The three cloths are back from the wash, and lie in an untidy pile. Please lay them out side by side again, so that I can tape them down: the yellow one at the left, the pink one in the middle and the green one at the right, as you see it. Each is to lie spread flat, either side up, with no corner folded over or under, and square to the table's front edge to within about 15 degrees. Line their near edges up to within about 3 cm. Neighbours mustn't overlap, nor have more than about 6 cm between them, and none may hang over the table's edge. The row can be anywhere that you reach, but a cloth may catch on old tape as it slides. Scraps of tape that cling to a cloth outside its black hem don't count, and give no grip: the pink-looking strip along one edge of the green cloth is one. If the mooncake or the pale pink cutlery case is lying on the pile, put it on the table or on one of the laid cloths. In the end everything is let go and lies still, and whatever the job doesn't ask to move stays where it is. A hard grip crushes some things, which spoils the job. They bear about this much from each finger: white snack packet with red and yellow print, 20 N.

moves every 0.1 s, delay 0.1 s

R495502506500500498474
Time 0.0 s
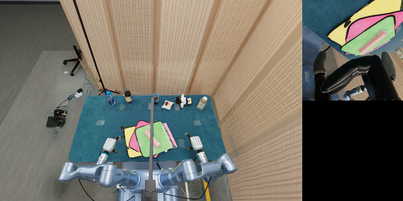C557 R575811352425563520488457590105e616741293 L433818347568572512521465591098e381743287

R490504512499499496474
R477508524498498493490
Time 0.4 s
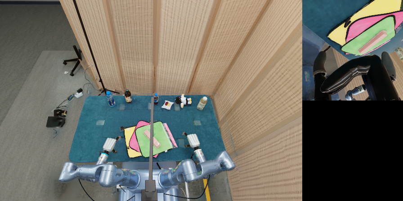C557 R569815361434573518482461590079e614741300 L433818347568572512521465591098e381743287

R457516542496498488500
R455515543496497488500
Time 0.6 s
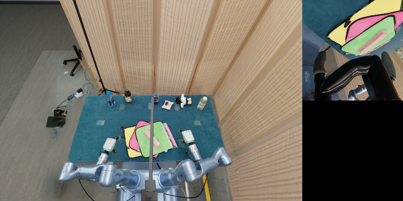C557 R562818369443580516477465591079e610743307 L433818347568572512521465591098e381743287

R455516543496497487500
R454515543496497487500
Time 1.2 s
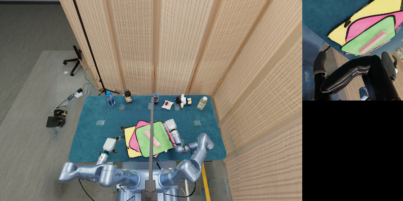C557 R538829396471595507464482592079e587748332 L433818347568572512521465591098e381743287

R455516543496498486500
R457520541497497486500
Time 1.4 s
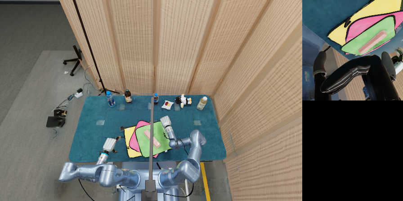C557 R532831402479598505462487592079e579749337 L433818347568572512521465591098e381743287

R460525539497497486500
R471531527497498488500
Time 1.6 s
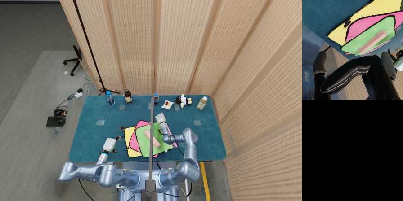C557 R522837412493600502459495591079e563752340 L433818347568572512521465591098e381743287

R479532517497498491500
R491528506498499495500
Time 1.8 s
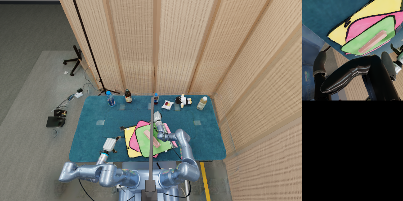C557 R518843416499600500458499591079e554756339 L433818347568572512521465591098e381743287

R494520501
R498512500
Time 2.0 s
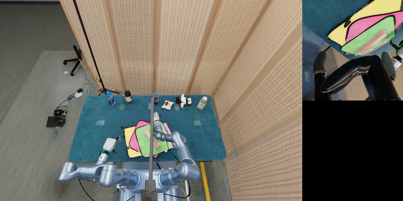C557 R517847417500600500457500590079e550759338 L433818347568572512521465591098e381743287

R499508499
R500503500
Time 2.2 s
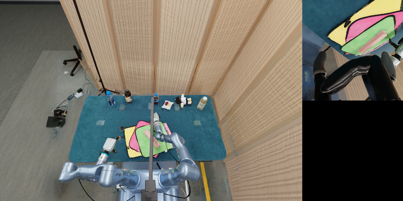C557 R517849417500600500457500590079e549761337 L433818347568572512521465591098e381743287

hold
hold
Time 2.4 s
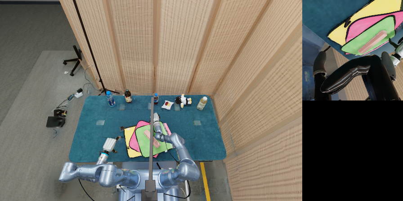C557 R517849417500600500457500590079e549761337 L433818347568572512521465591098e381743287

hold
R500503500
R500506500500501501500
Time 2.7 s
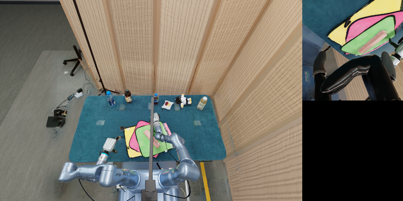C557 R517849417500600500457500590079e548762336 L433818347568572512521465591098e381743287

R500506499
R500506499
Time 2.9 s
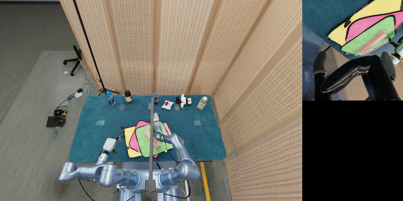C557 R517850417500600501458499591079e548763336 L433818347568572512521465591098e381743287

R500507499
R500500500
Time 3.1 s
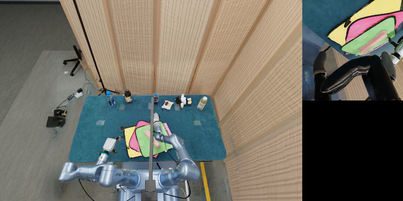C557 R517851417500600501458499591079e547763335 L433818347568572512521465591098e381743287

R500500500500500500500
R499500500
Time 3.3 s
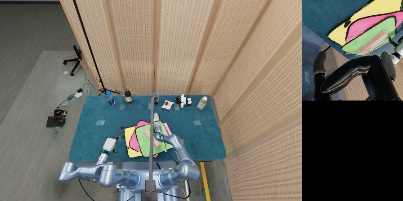C557 R517850418500600501458499591079e547763335 L433818347568572512521465591098e381743287

hold
hold
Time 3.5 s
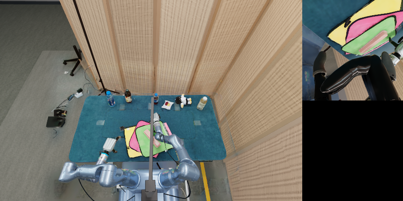C557 R517850418500600502458498591079e547763335 L433818347568572512521465591098e381743287

R499502499500500500460
R499503499500500500460
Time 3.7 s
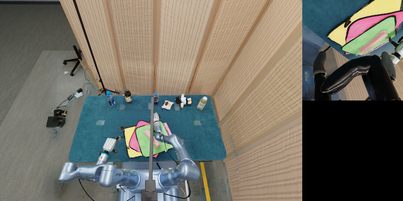C557 R517851418500600502458498591069e547764335 L433818347568572512521465591098e381743287

R499503499500500500460
R500502501500500500464
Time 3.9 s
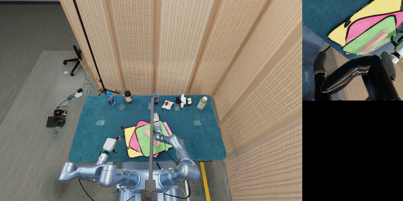C557 R517851417500600502458498591027e547764334 L433818347568572512521465591098e381743287

R500503501500500500476
R500504501
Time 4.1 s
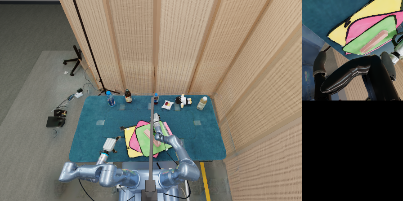C557 R517852417500600501458499591000e546765334 L433818347568572512521465591098e381743287

R499504500
R499504500
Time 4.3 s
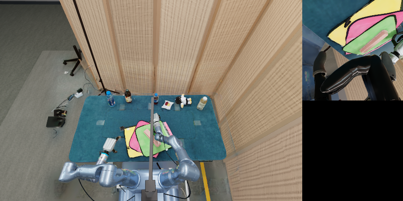C557 R517853418500600502459498591000e545766333 L433818347568572512521465591098e381743287

R499503500
hold
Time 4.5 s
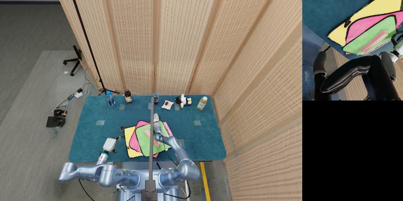C557 R517854418500600501459499591000e545766333 L433818347568572512521465591098e381743287

R499498500
R499495500
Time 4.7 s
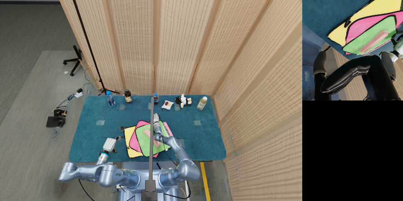C557 R517854418500600502458499591000e545766333 L433818347568572512521465591098e381743287

R499492500
R501489502
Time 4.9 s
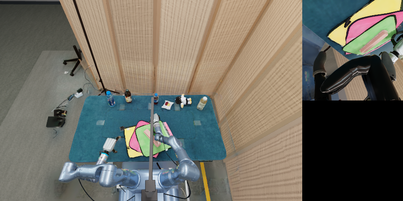C557 R517853417500600501458499591000e545765333 L433818347568572512521465591098e381743287

R502492503
R501496502
